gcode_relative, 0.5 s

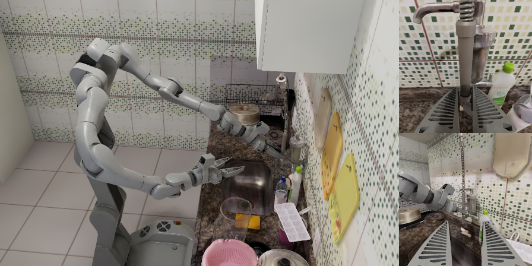R 624 -163 320, 74 66 -14, 67 -74 0, 70. L 853 64 221, 85 1 -53, 2 -100 0, 29. Camera 614 -1548 1431, -9 82 -56, 99 11 0

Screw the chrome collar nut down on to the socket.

T1 G91 G1 X0.0 Y0.0 Z0.0 A0.0 B0.0 C0.0 S72.1
T2 G91 G1 X0.1 Y0.6 Z0.0 A0.3 B0.0 C-5.2 S25.9
